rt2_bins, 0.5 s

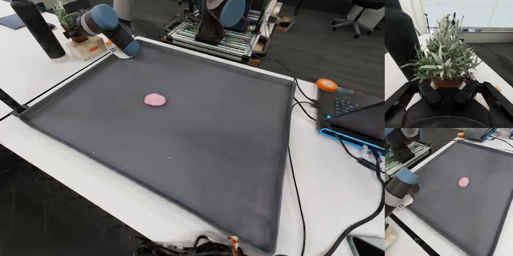R 441 -502 85, -9 -92 -38, -100 10 0, 85. Camera 921 311 408, -55 -24 -80, -43 90 3

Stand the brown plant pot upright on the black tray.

0 128 127 128 128 128 128 120
